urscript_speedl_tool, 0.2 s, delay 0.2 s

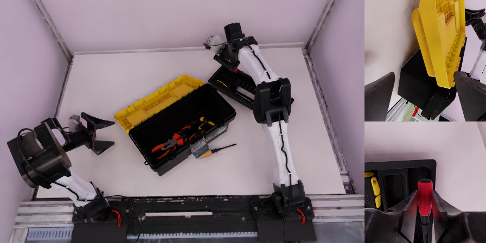R 168 886 793, -18 84 50, 56 -33 76, 22. L -310 882 474, 67 43 61, 17 -88 44, 88. Camera 956, -4 86 51, 100 4 0

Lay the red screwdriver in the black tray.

speedl(in_tool([-0.001, -0.001, 0.002, 0.00, 0.00, 0.00]), a=5) # right
rq_move(255) # right
speedl(in_tool([0.000, 0.000, 0.000, 0.00, 0.00, 0.00]), a=5) # left
rq_move(1) # left
